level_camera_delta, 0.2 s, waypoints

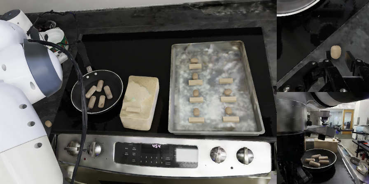R -493 838 711, 0 100 0, -77 0 -64, 33. Camera 872, -14 80 59, 99 17 0

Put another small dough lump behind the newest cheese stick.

R500513500500494500501
